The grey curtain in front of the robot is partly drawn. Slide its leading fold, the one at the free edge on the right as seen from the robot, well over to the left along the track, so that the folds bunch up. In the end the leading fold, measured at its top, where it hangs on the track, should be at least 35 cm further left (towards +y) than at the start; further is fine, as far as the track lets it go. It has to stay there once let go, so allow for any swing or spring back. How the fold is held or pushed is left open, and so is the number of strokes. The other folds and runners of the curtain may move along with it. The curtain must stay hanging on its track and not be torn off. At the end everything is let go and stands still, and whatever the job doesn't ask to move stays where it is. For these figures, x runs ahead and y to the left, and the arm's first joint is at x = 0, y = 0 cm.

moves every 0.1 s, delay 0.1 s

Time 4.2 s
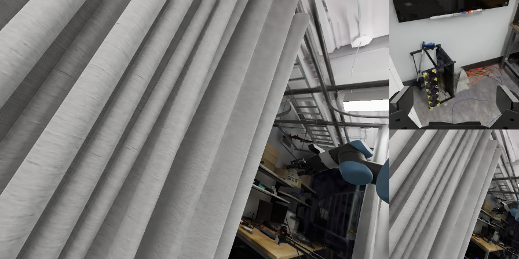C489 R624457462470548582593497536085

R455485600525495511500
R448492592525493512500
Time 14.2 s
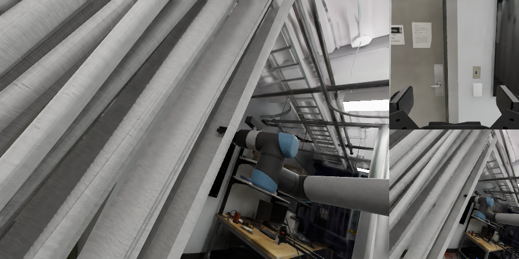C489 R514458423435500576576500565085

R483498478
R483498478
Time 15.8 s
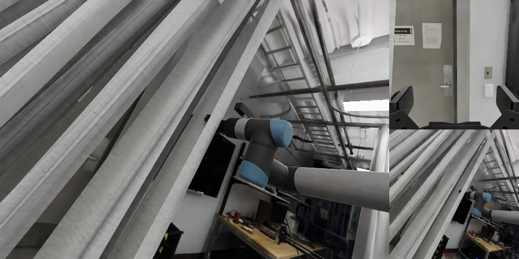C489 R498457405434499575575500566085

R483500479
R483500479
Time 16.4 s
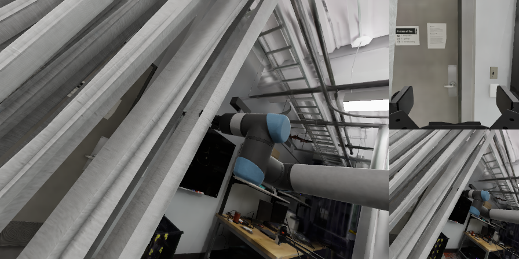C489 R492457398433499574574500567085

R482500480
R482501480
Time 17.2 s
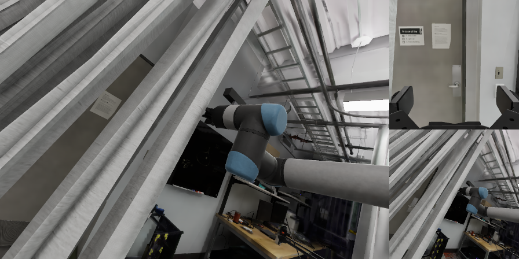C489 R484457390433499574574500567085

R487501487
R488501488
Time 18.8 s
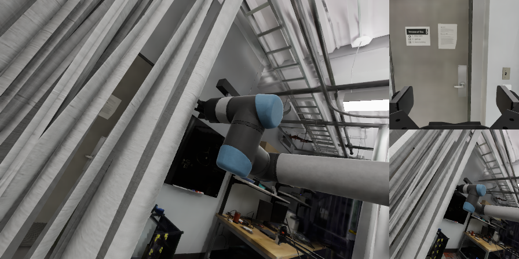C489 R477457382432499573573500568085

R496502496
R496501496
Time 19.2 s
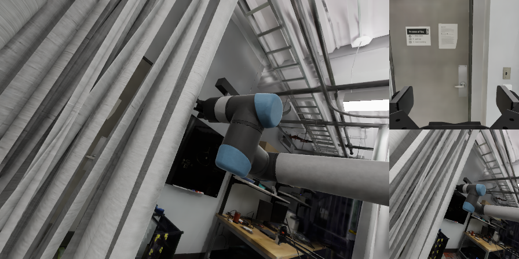C489 R476457381432499573573500568085

R496501496
R496501496
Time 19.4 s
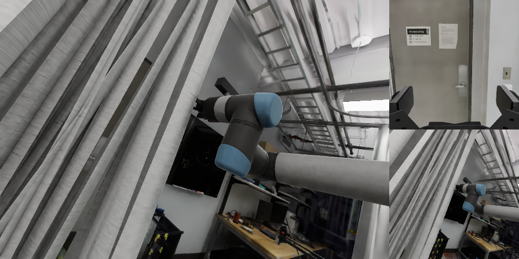C489 R475457381432499573573500568085

R497501497
R497501498
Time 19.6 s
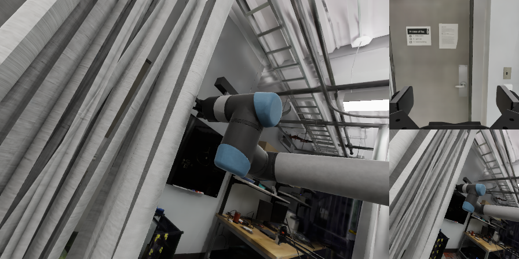C489 R475457380432499573573500568085

R498501499
hold
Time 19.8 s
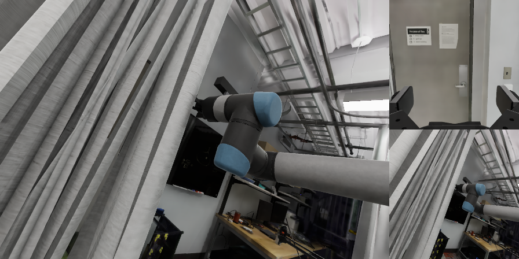C489 R475457380432499573573500568085

hold
hold
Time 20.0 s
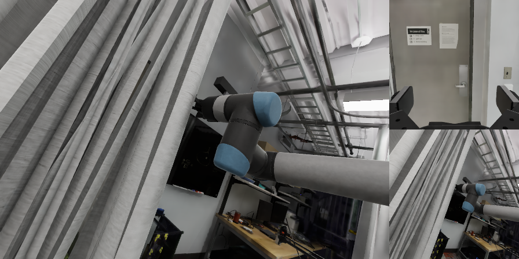C489 R475457380432499573573500568085

hold
hold
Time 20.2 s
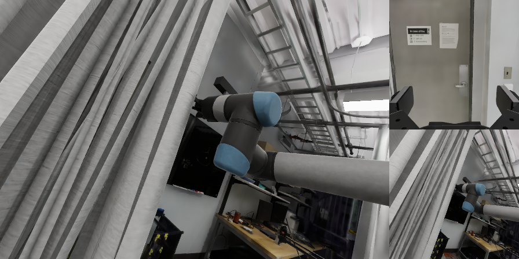C489 R475457380432499573573500568085

hold
R504499503
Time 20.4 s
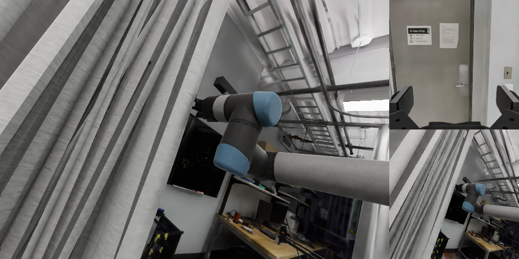C489 R474457380432499573573500568085

R517498514500501500500
R537497529500503500500
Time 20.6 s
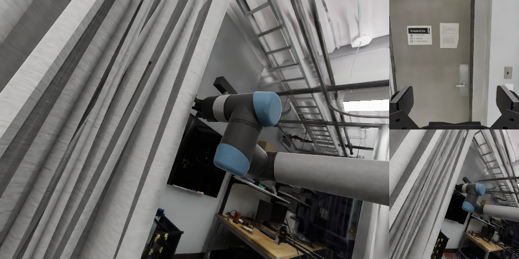C489 R474458380432499573573500568085

R562496545500505500500
R587494558500506500500
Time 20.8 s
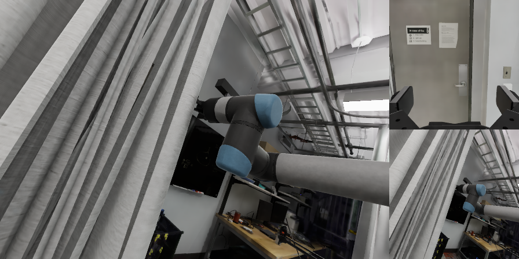C489 R477457383432499573573500568085

R609494565500508500500
R591495551500506500500
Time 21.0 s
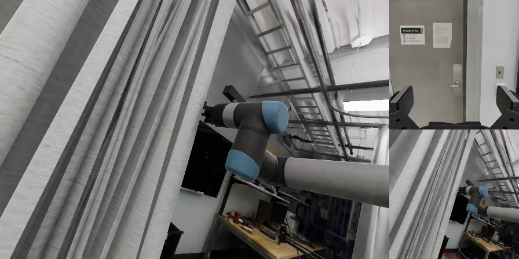C489 R486457390434500575575500566085

R604496549500507500500
R614497544500508500500
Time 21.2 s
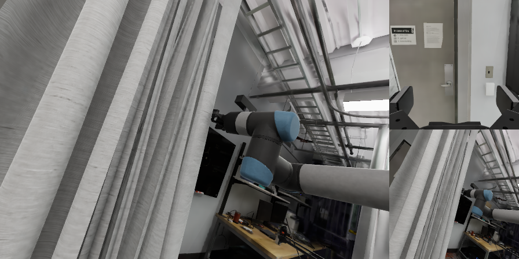C489 R499456397436500576576500564085

R628498541500509500500
R604499530500508500500
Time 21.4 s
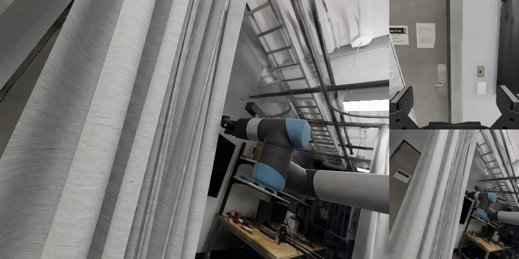C489 R511456403438500578578500562085

R607500523500508500500
R605502515500508500500
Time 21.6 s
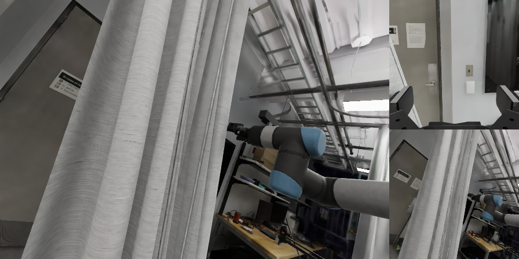C489 R525456407440500580580500560085

R605503509500508500500
R600504504500508500500
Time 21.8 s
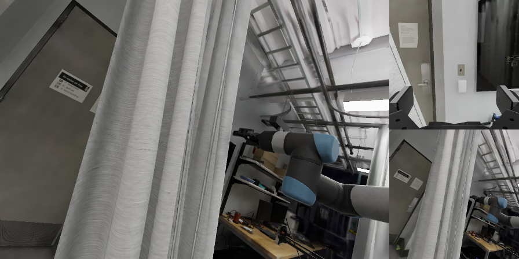C489 R537456409443500582582500557085

R585504499500507500500
R564504497500505500500
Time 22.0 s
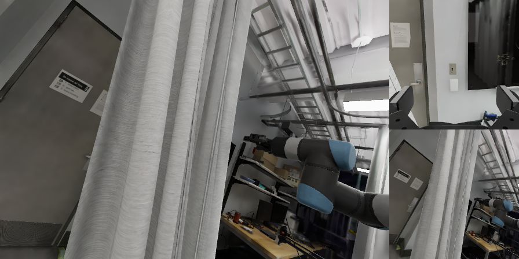C489 R549456410445500584584500555085

R542503497500504500500
R525502497
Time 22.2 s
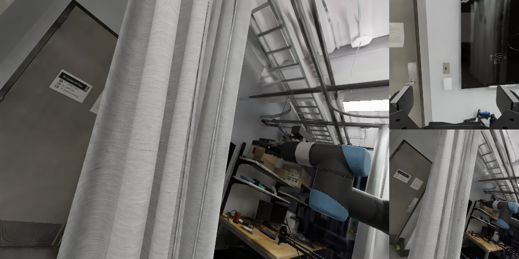C489 R557457410447500585585500553085

R514501498
R508500499
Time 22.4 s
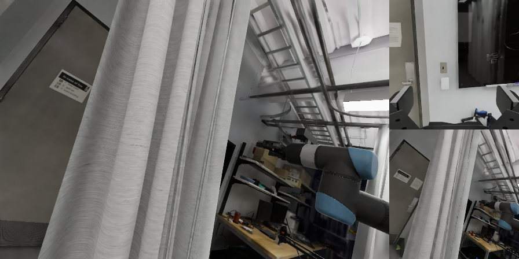C489 R561457410448500585585500552085

R505500499
R503500499
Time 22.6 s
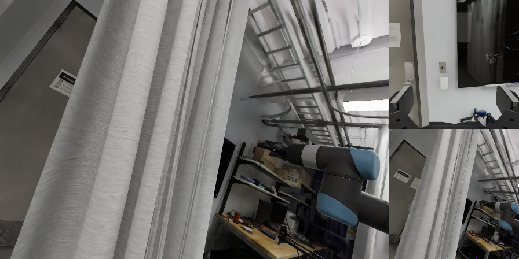C489 R562457410448500586586500552085

R502500499
hold
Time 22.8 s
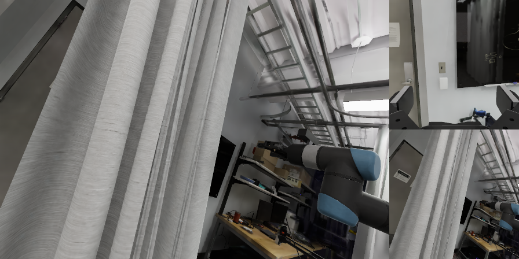C489 R562457410448500586586500552085

hold
hold
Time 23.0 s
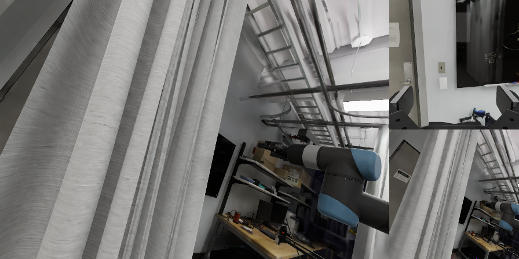C489 R562457410449500586586500551085

hold
hold
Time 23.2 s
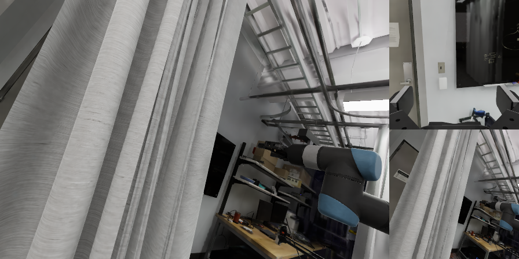C489 R562457410449500586586500551085

hold
hold
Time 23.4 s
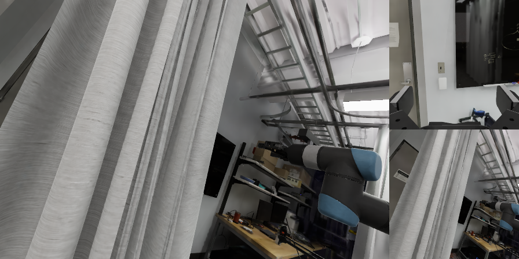C489 R562457410449500586586500551085

hold
hold
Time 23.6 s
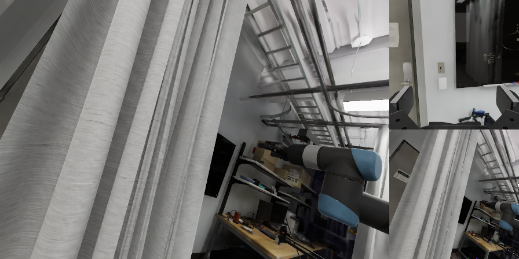C489 R562457410449500586586500551085

hold
hold
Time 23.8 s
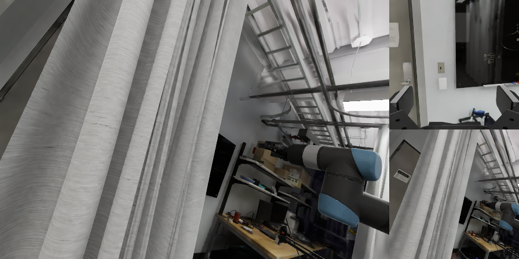C489 R562457410449500586586500551085

hold
hold
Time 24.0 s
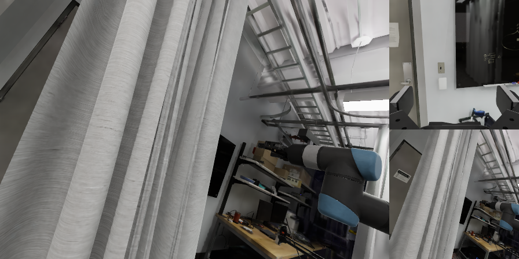C489 R562457410449500586586500551085

hold
hold
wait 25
done
